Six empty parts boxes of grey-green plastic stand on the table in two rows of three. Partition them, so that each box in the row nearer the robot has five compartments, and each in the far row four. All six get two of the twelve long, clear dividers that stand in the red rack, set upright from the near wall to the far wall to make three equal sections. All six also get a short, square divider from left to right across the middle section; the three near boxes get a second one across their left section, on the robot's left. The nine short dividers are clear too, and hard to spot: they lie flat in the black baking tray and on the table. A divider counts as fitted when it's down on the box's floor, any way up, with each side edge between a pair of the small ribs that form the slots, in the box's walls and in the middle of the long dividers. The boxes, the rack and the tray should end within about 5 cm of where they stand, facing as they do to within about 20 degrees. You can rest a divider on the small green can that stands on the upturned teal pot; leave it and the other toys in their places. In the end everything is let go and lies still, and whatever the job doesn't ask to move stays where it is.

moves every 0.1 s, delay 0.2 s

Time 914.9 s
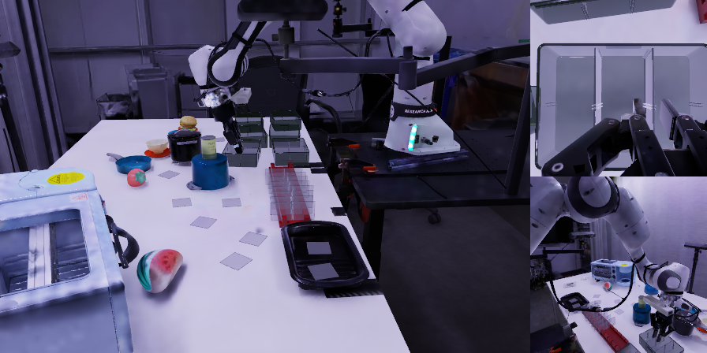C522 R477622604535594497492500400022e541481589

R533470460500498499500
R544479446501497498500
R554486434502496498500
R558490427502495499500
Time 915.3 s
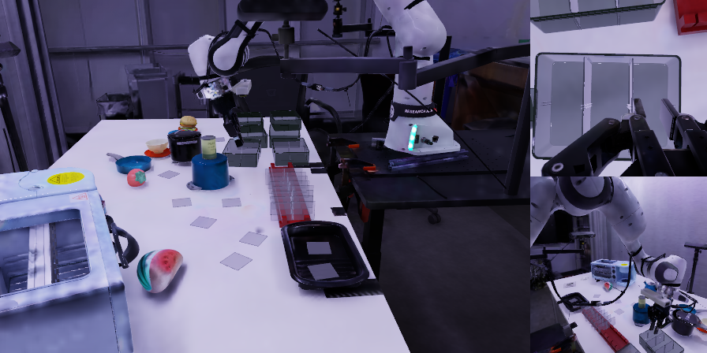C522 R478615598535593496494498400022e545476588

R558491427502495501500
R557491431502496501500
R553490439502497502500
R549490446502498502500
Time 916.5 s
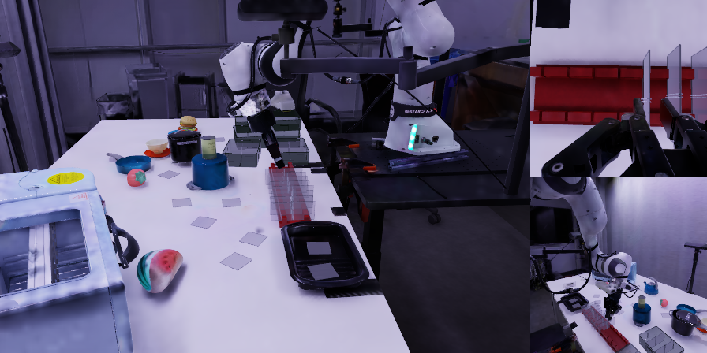C522 R509615549538593503508500400022e558464572

R507495500500503501500
R505495500
R503496500
R501498501
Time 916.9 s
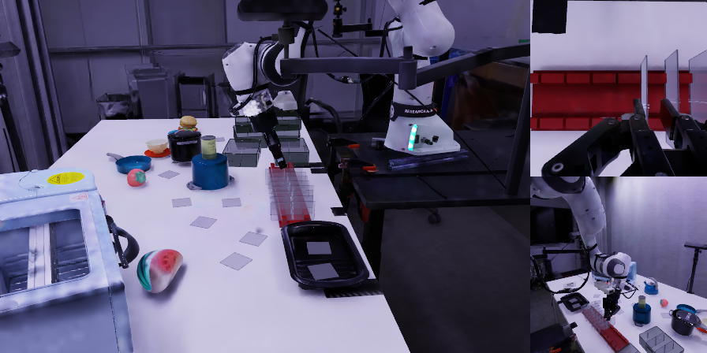C522 R510615549537593502506500400022e559463572

hold
hold
hold
hold
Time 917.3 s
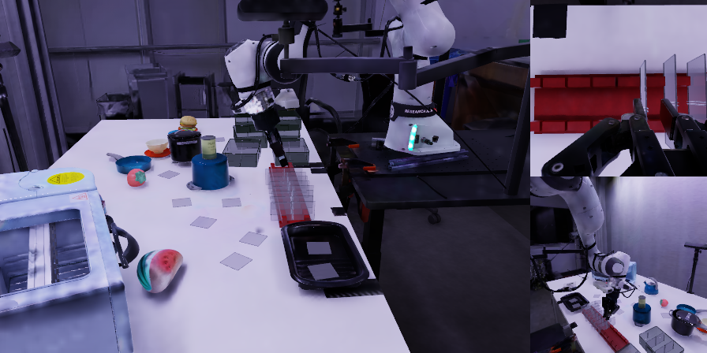C522 R511613549537593502505501400022e560462572

hold
R499502499
R499502499
R499502499
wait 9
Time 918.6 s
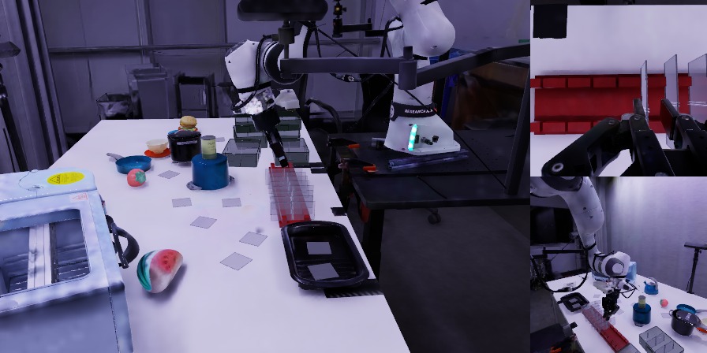C522 R511614549537593502505501400022e560462572

hold
hold
hold
hold
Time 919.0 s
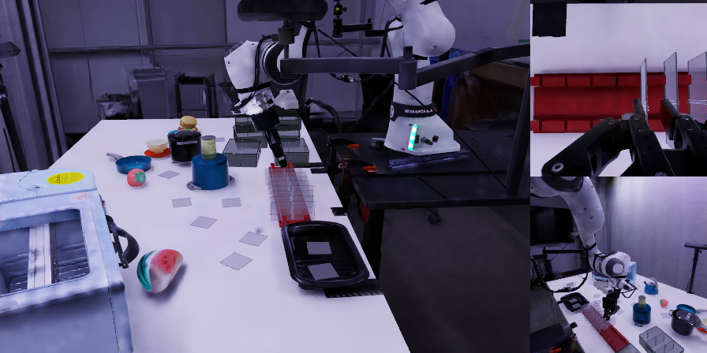C522 R511614549537593502505501400022e560462571

R499502500
R497504500499500501500
R496506500
R497508501
R499510501
R500510501
R500510502
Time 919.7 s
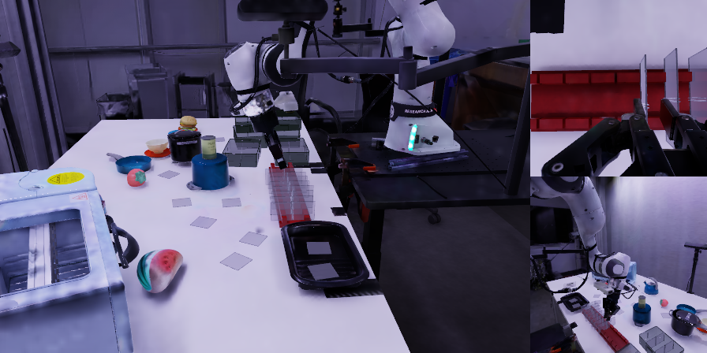C522 R510615549536593502505500400022e559463571

R500510502
R500509502
R501509502500499500500
R501509503
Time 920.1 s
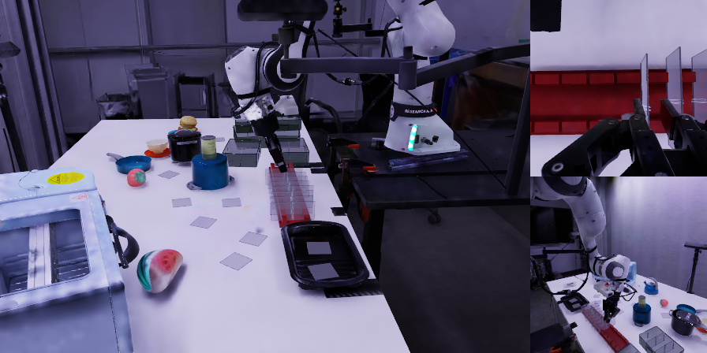C522 R511618549536593502504500400022e557464571

R501509503
R500507503
R499504503
R499502503
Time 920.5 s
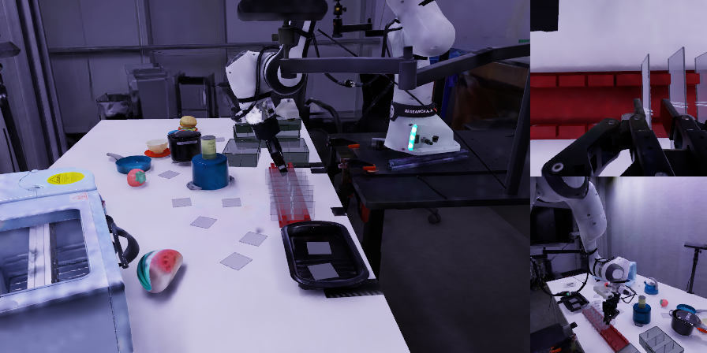C522 R511621549536593502504500400022e556466571

R498500503
R498500503
R498500503
R499500503
R499500503
hold
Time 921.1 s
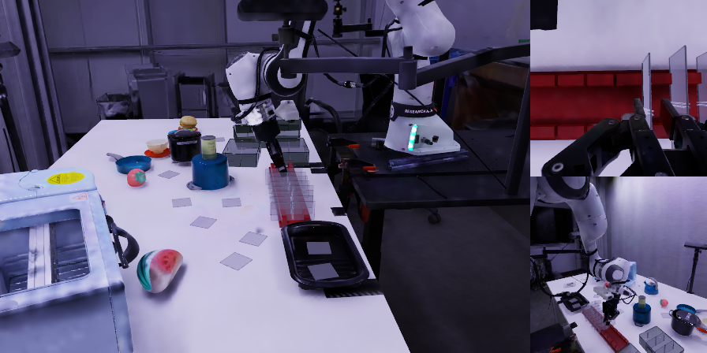C522 R511621549536593502505500400022e555466571

R500500501500499499478
R501500501500500499478
R501500501500500499481
R501500501500500499490
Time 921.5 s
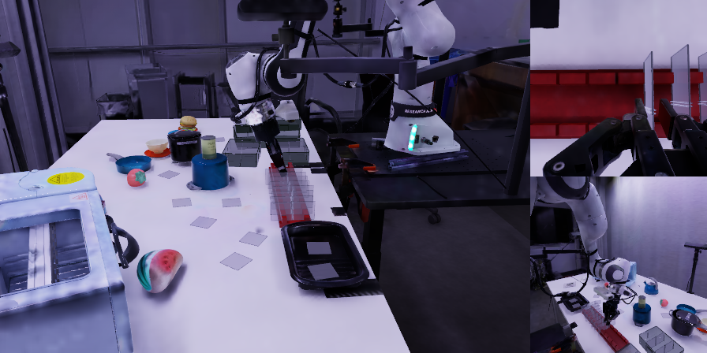C522 R511621549536593502505500400015e555466571

R501500501500500499493
R501500501500500499493
R500500501500500499493
hold
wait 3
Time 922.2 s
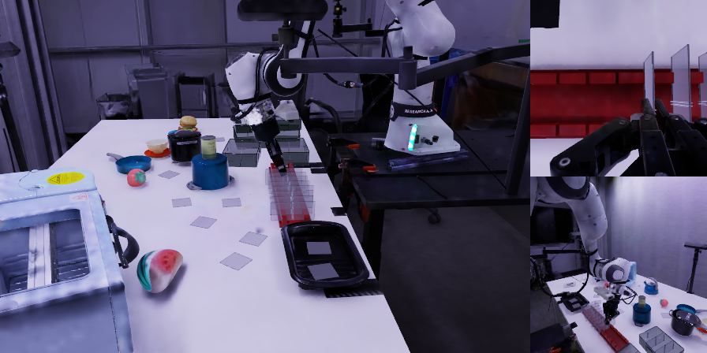C522 R511621550536593502505500400007e555466571

R501495500
R501491500
R501484500
R501478500
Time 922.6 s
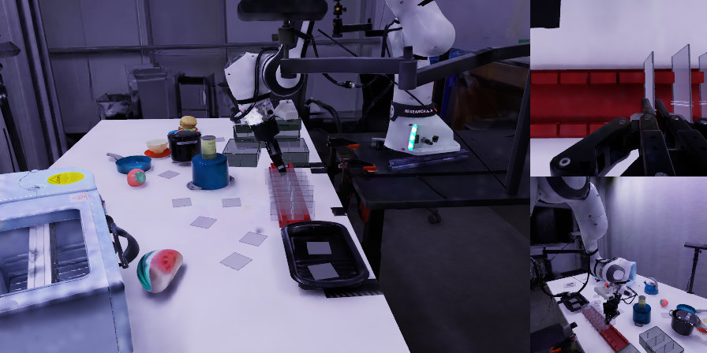C522 R511621550537593502505500400007e555466571

R501470508
R502464515500500502493
R503463532
R505465546500501503493
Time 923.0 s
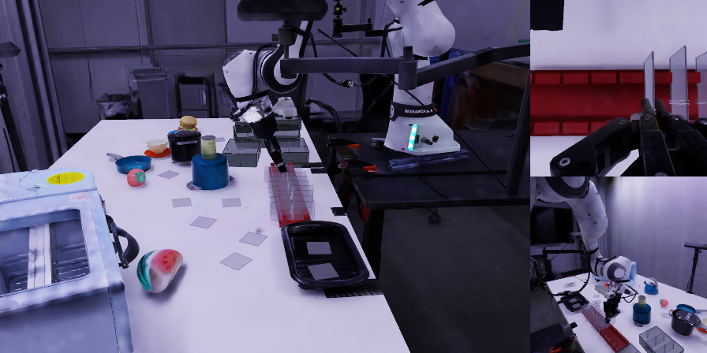C522 R510619550538593502505500400007e556465572

R508469562500502504493
R510472571500502504493
R512476578500502505493
R512480581499502505493
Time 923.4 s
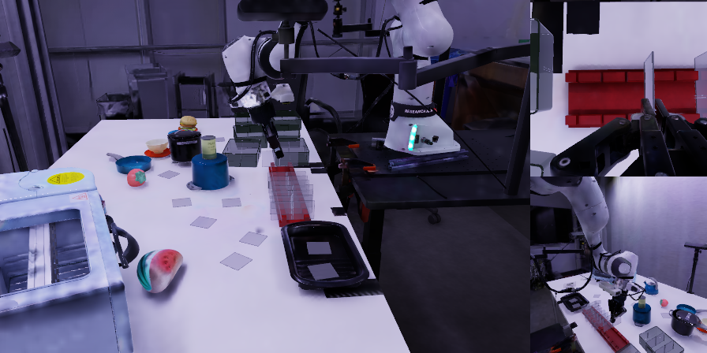C522 R509611564536593502504500400007e561461576

R511484582499502506493
R509487581499502507493
R507490581500502508493
R505492580500501509493
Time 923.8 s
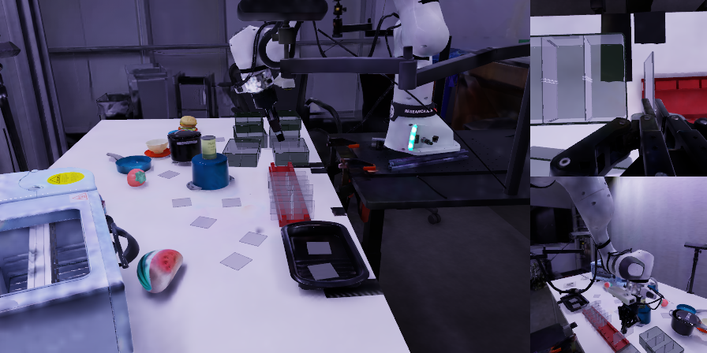C522 R511607591535594501502500400007e566457584

R504494579500501509493
R503494579500501508493
R501495578500502508493
R497496579500502508493
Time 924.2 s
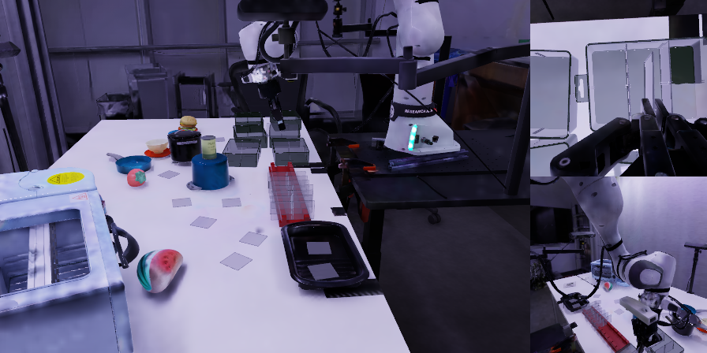C522 R513607618530595500499500400007e568457591

R494499575500501507493
R493502571500501506493
R491504562500501505493
R489505556500501505493
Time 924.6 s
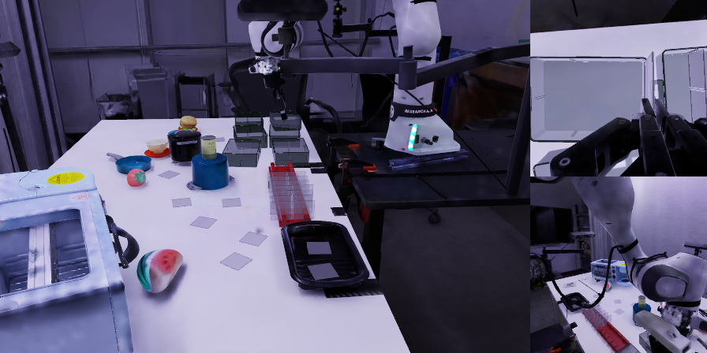C522 R516605643526597499497500400007e569458598

R488510544500501505493
R488514536500501505493
R488520521499501504493
R488523510500501504493
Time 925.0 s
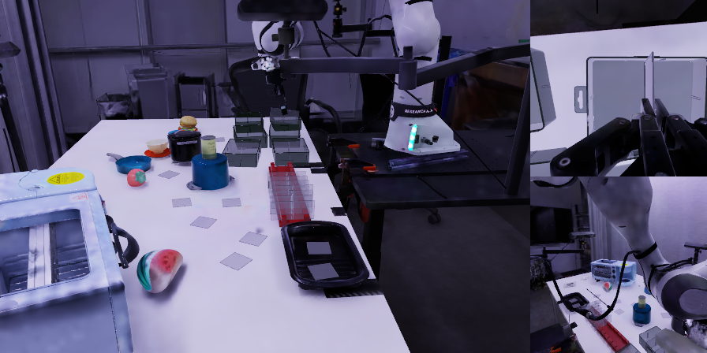C522 R516606661524597499497500400007e566461605

R488518502500501504493
R487511498500501504493
R487504497500501504493
R487500496500501505493
